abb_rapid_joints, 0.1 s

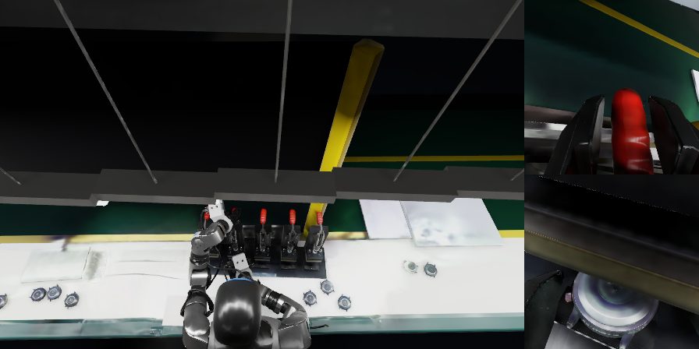R joints -36 -9 54 2 42 20 -47, 307 48 34, 83 30 -47, 34 -94 2, 73. L joints -75 20 3 7 -109 56 84, 407 47 266, 80 -34 -50, -3 -85 53, 31. Camera -84 -42 1213, 57 -1 -82, -1 -100 1
T_ROB_R: MoveAbsJ [-35.6,-9.1,54.4,1.7,41.9,20.1,-46.5], vmax, fine, tool0;
T_ROB_R: g_MoveTo 72.6;
T_ROB_L: MoveAbsJ [-75.0,20.4,2.8,6.6,-109.0,56.1,83.8], vmax, fine, tool0;
T_ROB_L: g_MoveTo 30.6;

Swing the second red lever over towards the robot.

T_ROB_R: MoveAbsJ [-35.6,-9.1,54.2,1.8,42.2,20.1,-46.4], vmax, fine, tool0;
T_ROB_R: g_MoveTo 73.6;
T_ROB_L: MoveAbsJ [-75.6,20.3,2.7,6.6,-108.9,56.1,83.9], vmax, fine, tool0;
T_ROB_L: g_MoveTo 20.1;
